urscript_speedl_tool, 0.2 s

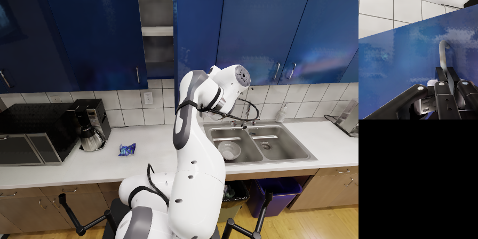R 46 366 720, -41 57 71, -87 -1 -49, 7. Camera 1219, 0 57 82, 100 0 0

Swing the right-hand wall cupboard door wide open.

speedl(in_tool([0.060, -0.081, -0.087, -0.13, 0.02, -0.10]), a=5)
rq_move(255)
